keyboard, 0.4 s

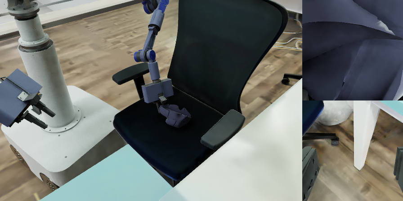R -299 479 488, 70 70 -11, -15 -1 -99, 41. L 57 815 900, 19 91 -37, -90 1 -44, 18. Camera 1353, 0 64 77, 100 0 0

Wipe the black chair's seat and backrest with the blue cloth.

L> f6 w1 e1 x18
